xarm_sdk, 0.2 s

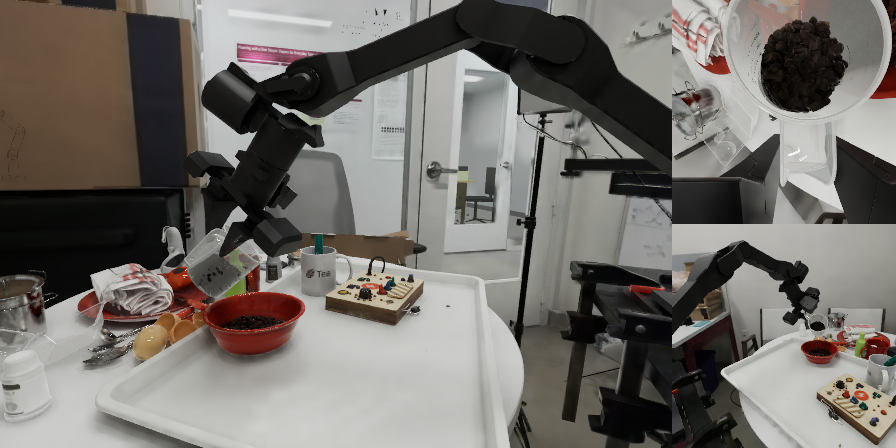R 615 114 189, 59 4 -81, -81 9 -58, 22. Camera 274 489 301, 39 -90 -18, -92 -40 1
arm.set_servo_cartesian([615.0, 113.9, 188.7, -144.3, 4.9, -92.8])
arm.set_gripper_position(215)

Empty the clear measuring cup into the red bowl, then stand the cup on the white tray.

arm.set_servo_cartesian([632.0, 113.3, 187.0, -141.1, 13.5, -101.2])
arm.set_gripper_position(0)
